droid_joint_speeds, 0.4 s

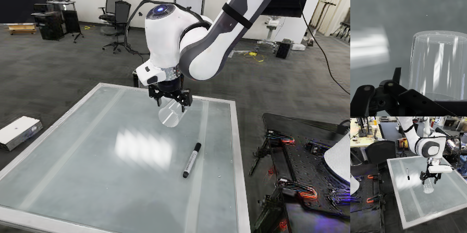R joints 5 29 -12 -121 -21 146 -71, 562 -115 59, -5 -29 -95, -99 15 0, 88. Camera 447 468 458, 14 -79 -59, -98 -21 5

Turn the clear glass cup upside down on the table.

[-0.92, 0.05, 0.63, 0.09, 1.04, -0.11, -1.24, 0.00]
